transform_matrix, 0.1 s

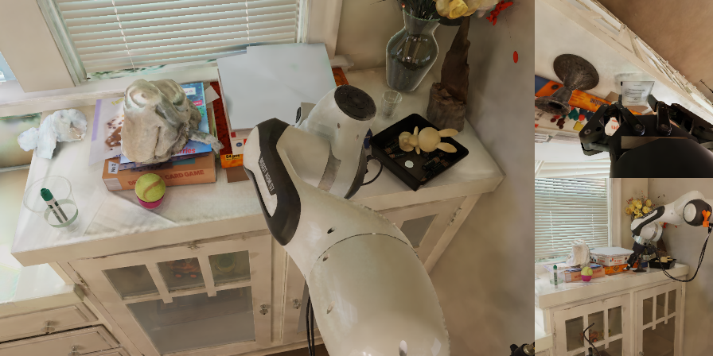R 733 -270 50, 39 15 -91, -33 94 1, 62. Camera 236 -7 757, 57 -26 -78, -42 -91 0
matrix: -0.859 -0.330 0.392 0.733 -0.296 0.944 0.145 -0.270 -0.418 0.008 -0.908 0.050; gripper: 0.062

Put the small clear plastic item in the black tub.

matrix: -0.868 -0.312 0.387 0.729 -0.286 0.950 0.124 -0.270 -0.406 -0.003 -0.914 0.066; gripper: 0.023
